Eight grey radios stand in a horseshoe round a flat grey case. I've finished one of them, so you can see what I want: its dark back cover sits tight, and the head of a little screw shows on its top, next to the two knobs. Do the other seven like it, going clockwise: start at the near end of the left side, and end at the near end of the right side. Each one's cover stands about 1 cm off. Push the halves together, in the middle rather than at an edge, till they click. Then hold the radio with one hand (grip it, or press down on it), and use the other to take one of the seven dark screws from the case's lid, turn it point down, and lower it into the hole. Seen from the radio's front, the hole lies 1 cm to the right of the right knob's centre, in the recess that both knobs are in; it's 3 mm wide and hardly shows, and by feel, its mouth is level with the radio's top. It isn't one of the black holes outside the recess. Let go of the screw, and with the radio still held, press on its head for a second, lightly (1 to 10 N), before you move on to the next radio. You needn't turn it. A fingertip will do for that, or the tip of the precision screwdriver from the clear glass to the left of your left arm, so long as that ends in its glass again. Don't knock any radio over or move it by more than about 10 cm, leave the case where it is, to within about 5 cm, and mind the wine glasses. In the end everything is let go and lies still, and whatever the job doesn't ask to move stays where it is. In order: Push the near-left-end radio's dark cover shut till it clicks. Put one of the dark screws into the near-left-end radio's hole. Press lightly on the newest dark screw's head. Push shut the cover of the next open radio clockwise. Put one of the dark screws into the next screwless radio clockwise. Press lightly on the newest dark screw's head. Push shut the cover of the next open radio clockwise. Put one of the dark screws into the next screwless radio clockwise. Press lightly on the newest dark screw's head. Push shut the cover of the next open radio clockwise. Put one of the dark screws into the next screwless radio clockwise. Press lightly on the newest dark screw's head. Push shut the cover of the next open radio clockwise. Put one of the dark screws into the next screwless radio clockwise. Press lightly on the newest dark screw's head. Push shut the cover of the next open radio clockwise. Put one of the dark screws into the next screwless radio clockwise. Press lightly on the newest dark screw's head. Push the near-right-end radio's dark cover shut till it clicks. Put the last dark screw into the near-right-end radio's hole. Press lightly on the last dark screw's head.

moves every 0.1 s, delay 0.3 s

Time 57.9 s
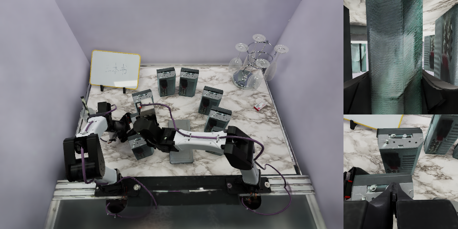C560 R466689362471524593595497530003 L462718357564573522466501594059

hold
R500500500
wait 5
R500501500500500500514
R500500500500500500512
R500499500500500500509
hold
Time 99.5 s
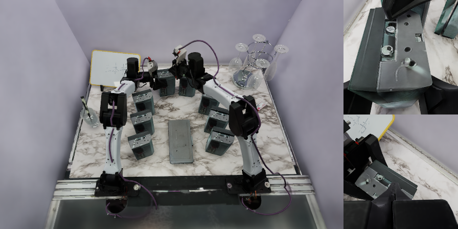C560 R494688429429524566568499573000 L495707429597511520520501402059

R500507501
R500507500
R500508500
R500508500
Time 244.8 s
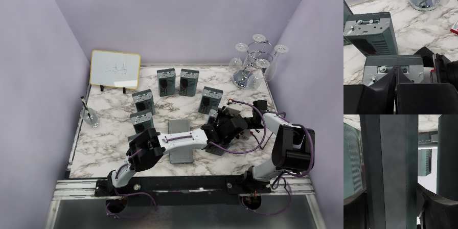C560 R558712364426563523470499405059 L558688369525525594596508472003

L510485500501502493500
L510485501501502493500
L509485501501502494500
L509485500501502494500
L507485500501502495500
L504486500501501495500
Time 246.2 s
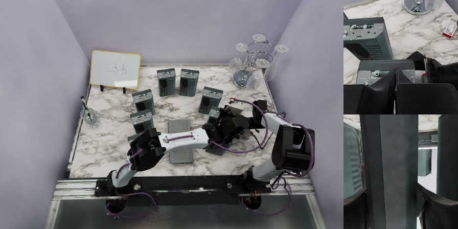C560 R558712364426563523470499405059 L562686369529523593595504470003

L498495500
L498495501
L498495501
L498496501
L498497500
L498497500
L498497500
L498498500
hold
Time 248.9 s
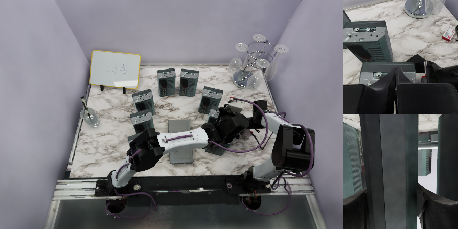C560 R558712364426563523470499405059 L561684370528522594596503471003

L502519499
L502519499
L502519499
L502518499
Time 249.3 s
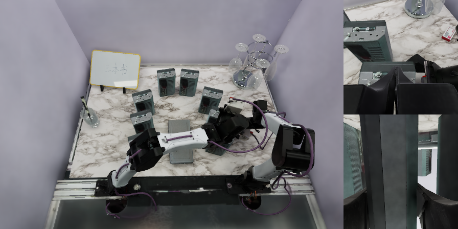C560 R558712364426563523470499405059 L561684370528522594596502471003

L502518499
L502518499
L502518499
L502517499
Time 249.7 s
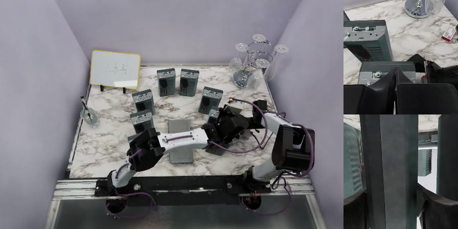C560 R558712364426563523470499405059 L561685370528522594596502471003

L502514499
L503512499
L502511499
L502507499
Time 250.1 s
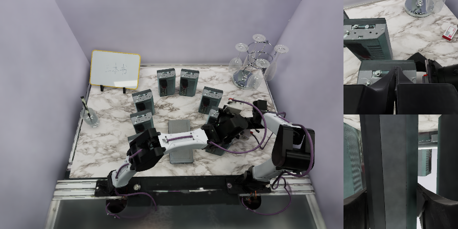C560 R558712364426563523470499405059 L561686370528522594596502471003

L501503498
L500503498
L500503498
L500503498
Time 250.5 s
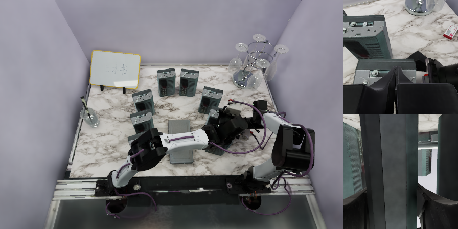C560 R558712364426563523470499405059 L561688370527522594596503471003

L500503499
L500503499
L500503499
L500503499
L500503499
L500503499
L500503499
L499503498
L499503498
L499503499
L499503499
L499503499
L499503499
L499503499
L499503499
L499503499
L499503499
L499503499
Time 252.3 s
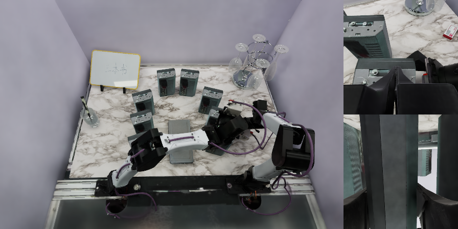C560 R558712364426563523470499405059 L561688370527522594596502472003

L499502499
L499502499
L499502499
L499503499
L499503499
L499503499
L499503499
L499503499
L499503499
L500502499
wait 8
L500502499
L500501501
hold
hold
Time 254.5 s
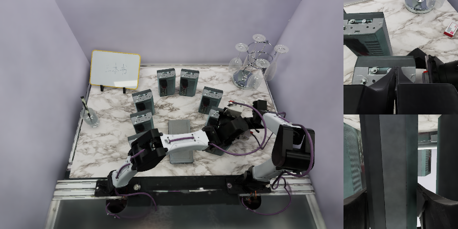C560 R558712363426563523470500405059 L561689369527523594596504471003

hold
hold
hold
hold
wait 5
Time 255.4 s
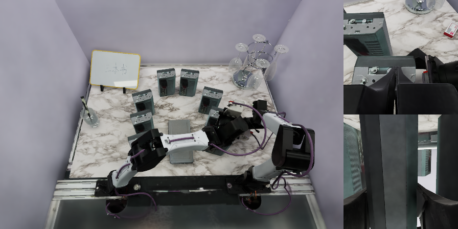C560 R558712363426563523470500405059 L561689369527522594596503472003

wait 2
L500500501500501500512
L499500501500501500512
L500500501500501500510
L502499501
L504496501
L505493501
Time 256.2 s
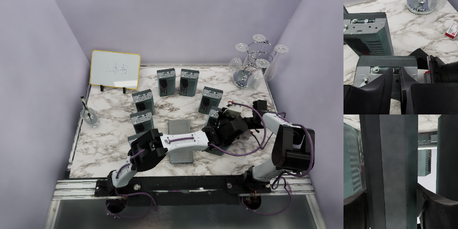C560 R558712363426563523470500405059 L560689369526522594596503473013

L505493501
L506493501
L505493501
L505493501
L505493501
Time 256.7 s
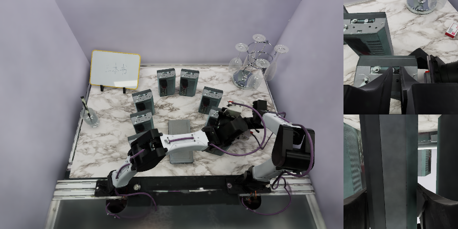C560 R558712363426563523470500405059 L560689369526522594596504472013

L505493502
L505493502
L504494502
L503494503
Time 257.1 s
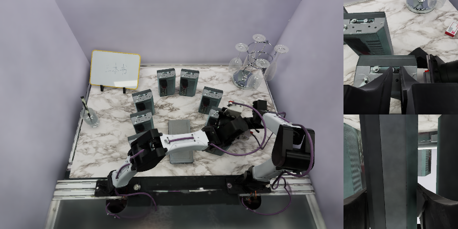C560 R558712364426563523470499405059 L561689368527523594596504471013

L502494503502499497500
L501494503502498498500
L501494503501498497500
L501494503501498497500
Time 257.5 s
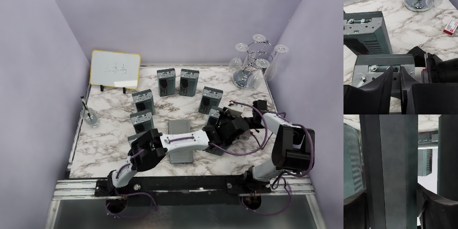C560 R558712364426563523469499405059 L562689368528524593595505470013

L500494502501499498500
L499494502
L499495502
L499495501
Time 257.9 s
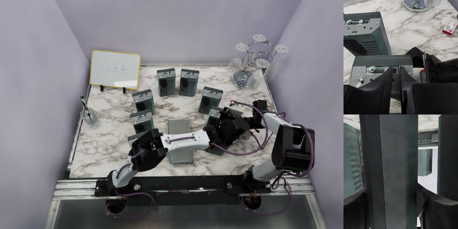C560 R558712364426563523469499405059 L562689368529524593595505469013

L499495501
L499495501
L499495501
L499495501
L500495500
L500495500
L500495500
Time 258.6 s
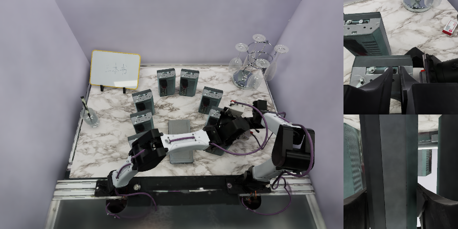C560 R558712364426563523470499405059 L562689368529524593595505469013

L499495501
L499496501
L499496501
L499497500
L499497500
L499498500
L498498500
L498498500
